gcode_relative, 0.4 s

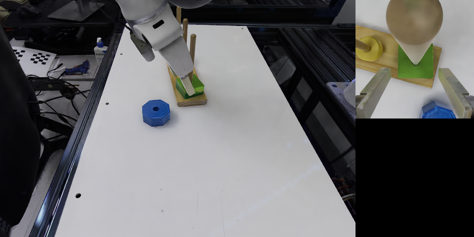R 542 -26 62, -38 -17 -91, -41 91 0, 78. Camera 575 454 410, -4 -69 -72, -100 2 3

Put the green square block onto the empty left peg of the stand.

G91 G1 X46.1 Y20.4 Z49.5 A0.0 B0.0 C0.0 S78.2
